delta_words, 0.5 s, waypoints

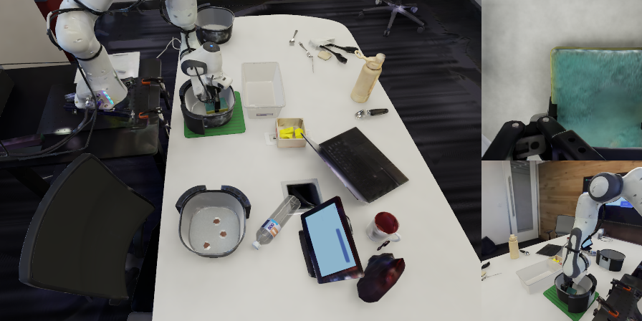R -132 1092 1055, -3 100 -1, -24 0 97, 71. Camera 1120, 0 83 55, 100 0 0

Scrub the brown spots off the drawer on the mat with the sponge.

R left 14 up 45 near 14 tipnear 1 cw 2 close 40
